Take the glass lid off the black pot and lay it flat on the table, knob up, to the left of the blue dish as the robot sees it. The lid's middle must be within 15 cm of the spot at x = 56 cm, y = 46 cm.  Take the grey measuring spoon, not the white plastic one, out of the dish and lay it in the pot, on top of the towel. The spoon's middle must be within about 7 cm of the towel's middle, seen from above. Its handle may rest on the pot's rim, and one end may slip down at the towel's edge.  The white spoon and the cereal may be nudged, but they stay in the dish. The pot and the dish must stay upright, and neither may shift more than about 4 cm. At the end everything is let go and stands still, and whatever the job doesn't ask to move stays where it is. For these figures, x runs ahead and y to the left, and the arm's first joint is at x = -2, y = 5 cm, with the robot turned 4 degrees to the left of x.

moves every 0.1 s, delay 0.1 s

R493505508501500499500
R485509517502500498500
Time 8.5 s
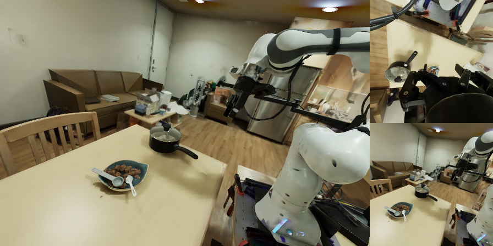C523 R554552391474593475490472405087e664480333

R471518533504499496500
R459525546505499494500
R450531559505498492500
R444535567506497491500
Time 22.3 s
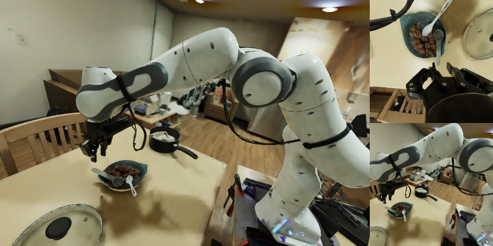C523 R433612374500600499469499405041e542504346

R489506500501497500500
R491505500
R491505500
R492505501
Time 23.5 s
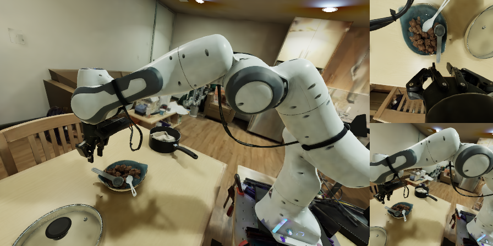C523 R430614374500600500472500404041e540508346

R502500499
R502500499
R502500499
R502500499
R502500499
R502500499
R502500499
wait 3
R500498499
R499508499
R497519499
R494533500
R490545500
R488547501
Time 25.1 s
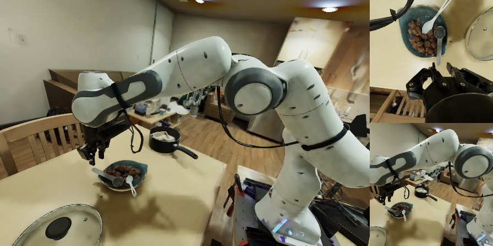C523 R432618373502600499472500404041e540510346

R486543501
R486534502
R487527502
R487517503
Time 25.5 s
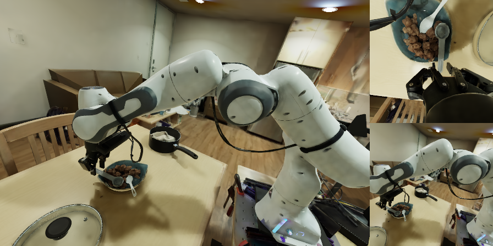C523 R432630373503600500472501404041e537515346

R487511503
R487506502
R487505502
R489505502
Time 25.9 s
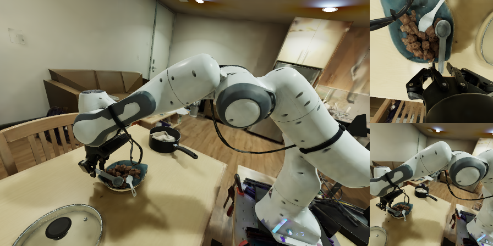C523 R431632373501600500472500404041e537517346

R492505502
R496504501500500500460
R498503500501500500460
R500501499501500500462
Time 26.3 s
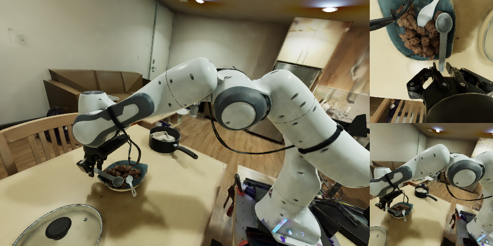C523 R429633374500600499472499404032e536519347

R501500499501500499473
R502499500501500499481
R502499500501500499481
R502499500501500499481
R502499500
R502499500
R503499500
R503499501
R503499501
R503499501
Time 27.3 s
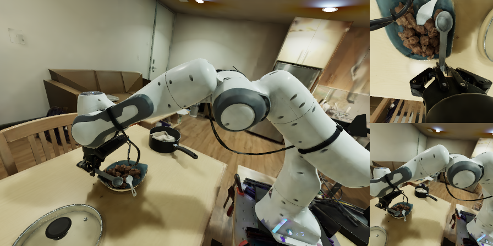C523 R429633373500600500472500404018e536520347

R503499501
R503499501
R503499501
R502499501
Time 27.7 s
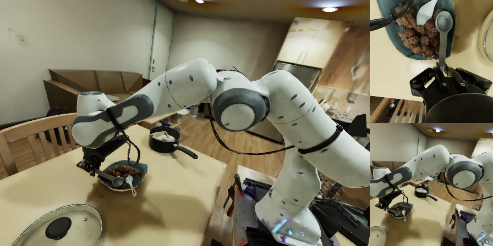C523 R429634373500600500472500404018e536520347

hold
R501486501
R501473500
R502453501
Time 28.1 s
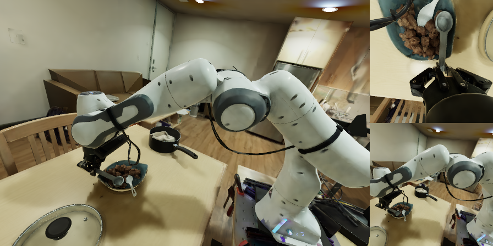C523 R429633374500600501472501404018e536519347

R503437503
R512432516499499500490
R520434528499498500490
R533454549498495500490
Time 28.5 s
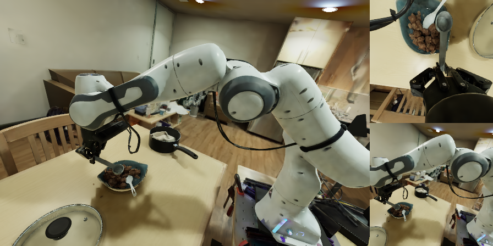C523 R428616377500600502472502404018e539512348

R542474564497491500490
R548491574497489500490
R550499578498488501490
R546501576498487502490
